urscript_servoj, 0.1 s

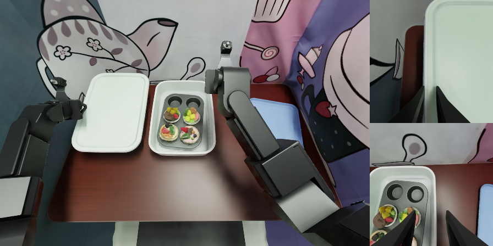R joints -22 3 32 -96 -2 -33 76, 608 -77 218, 65 3 -76, -1 -100 -5, 42. L joints 9 -29 7 75 30 -15 -47, 589 426 115, 68 -5 -73, -3 -100 4, 16. Torso joints 20. Base. Camera 218 26 628, 50 1 -86, 0 -100 -1
servoj([-0.3912, 0.0482, 0.5509, -1.6741, -0.0409, -0.5819, 1.3188]) # right
rq_move(149) # right
servoj([0.1594, -0.5136, 0.1190, 1.3096, 0.5212, -0.2595, -0.8118]) # left
rq_move(215) # left
set_torso([0.020])
set_base([0.000, 0.000, 0.0000])

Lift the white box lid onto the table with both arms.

servoj([-0.3912, 0.0482, 0.5509, -1.6741, -0.0409, -0.5834, 1.3195]) # right
rq_move(147) # right
servoj([0.1594, -0.5136, 0.1059, 1.2420, 0.5006, -0.2776, -0.7444]) # left
rq_move(255) # left
